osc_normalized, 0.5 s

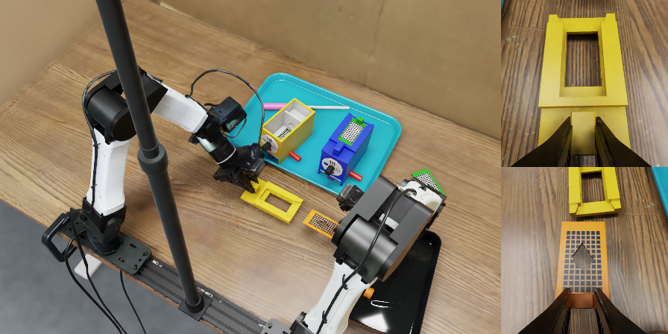R 280 -192 72, -3 70 -72, 99 -7 -11, 15. L 299 47 29, -3 -72 -70, -100 2 2, 16. Camera -259 -285 1067, 48 29 -83, 51 -86 -1

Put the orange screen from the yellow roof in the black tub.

[-0.040, -0.489, 0.098, 0.043, 0.031, -0.323, 1.00, 0.000, -0.003, -0.002, 0.004, 0.013, -0.010, 1.00]
